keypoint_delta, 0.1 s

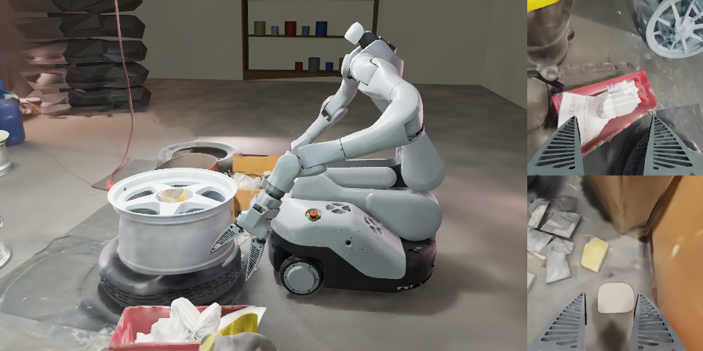R 11 1028 2203, -39 92 0, -2 0 100, 84. L -99 704 1176, -52 84 -16, -82 -44 36, 118. Camera 1073, 0 34 94, 100 0 0

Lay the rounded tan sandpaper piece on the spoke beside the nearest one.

R500500500500501496500501505 L500500500496498502504502499
